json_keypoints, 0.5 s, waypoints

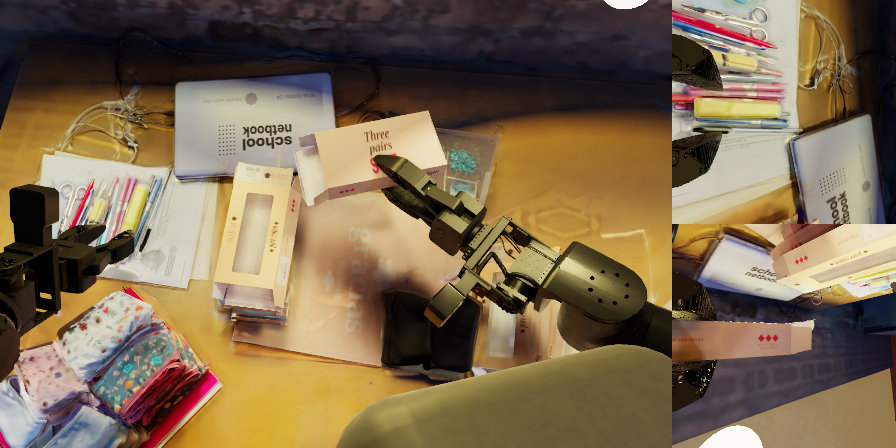R 464 26 196, 62 78 -8, 9 3 100, 34. L 384 455 70, 61 -9 -79, -14 -99 0, 42. Camera 152 75 869, 31 2 -95, 5 -100 0
{"right": {"points": [389.5, -67.8, 205.6, 461.6, 24.9, 169.0, 466.6, 26.5, 222.4]}, "left": {"points": [311.0, 465.8, 164.7, 380.0, 424.2, 70.6, 388.9, 485.5, 70.3]}}

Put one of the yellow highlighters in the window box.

{"right": {"points": [389.6, -67.1, 206.7, 461.5, 25.9, 171.6, 466.3, 27.4, 222.6]}, "left": {"points": [308.2, 468.8, 126.5, 376.6, 427.5, 31.8, 385.4, 489.1, 31.7]}}
